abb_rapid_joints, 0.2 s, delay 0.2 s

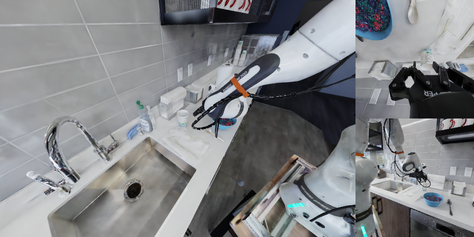R joints 24 7 -5 -143 38 188 -33, 584 113 151, 57 9 -82, -20 98 -3, 60. Camera 158 511 596, 66 -38 -65, -52 -85 -3
MoveAbsJ [23.6,7.1,-5.1,-143.2,38.0,188.2,-33.1], vmax, fine, tool0;
g_MoveTo 60.1;

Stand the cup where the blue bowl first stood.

MoveAbsJ [29.2,13.5,-4.4,-138.3,43.2,195.5,-28.5], vmax, fine, tool0;
g_MoveTo 60.2;
